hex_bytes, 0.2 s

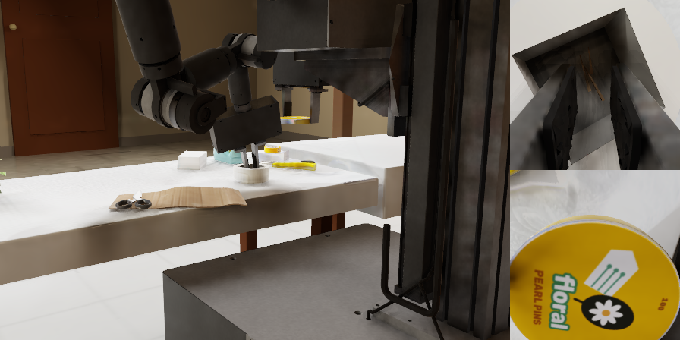R 111 115 1284, -1 100 0, 64 1 -77, 84. L -9 229 1230, 11 91 41, 92 -25 29, 15. Camera 265, 0 19 98, 100 0 0

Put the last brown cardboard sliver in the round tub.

8008008008008008002327F87FE62E7FB7FE80CD35
